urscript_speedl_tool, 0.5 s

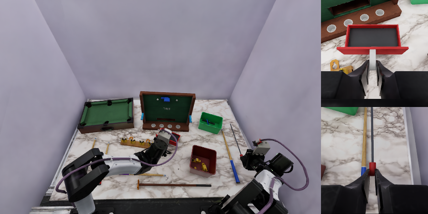R 453 756 339, -1 53 85, 100 5 -2, 13. L 29 759 422, 38 39 84, 91 2 -42, 12. Camera 840, 1 73 68, 100 -1 0

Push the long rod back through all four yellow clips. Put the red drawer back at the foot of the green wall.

speedl(in_tool([0.000, 0.000, 0.001, 0.00, -0.01, -0.01]), a=5) # right
rq_move(255) # right
speedl(in_tool([0.024, -0.026, 0.081, 0.36, 0.08, -0.22]), a=5) # left
rq_move(255) # left
